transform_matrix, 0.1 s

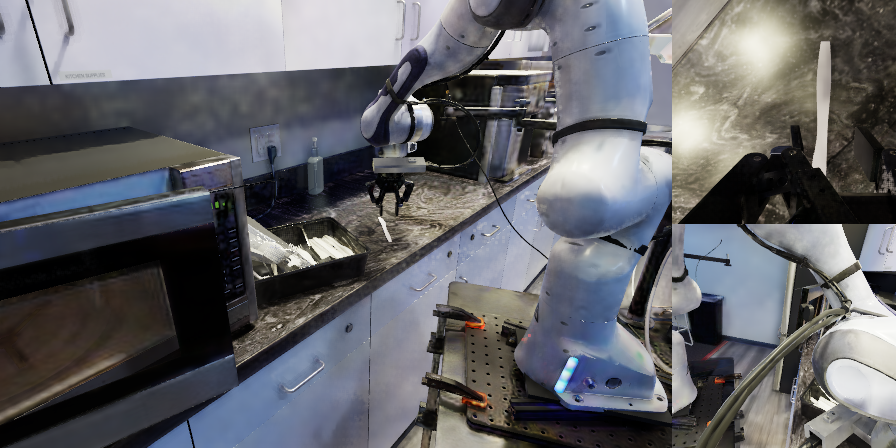R 381 -427 66, -2 2 -100, 95 31 -1, 42. Camera 232 618 497, 26 -87 -41, -96 -28 -1
matrix: -0.312 0.950 -0.020 0.381 0.950 0.312 0.023 -0.427 0.028 -0.012 -1.000 0.066; gripper: 0.042

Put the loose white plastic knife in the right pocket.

matrix: -0.335 0.942 0.001 0.390 0.942 0.335 0.008 -0.439 0.007 0.004 -1.000 0.057
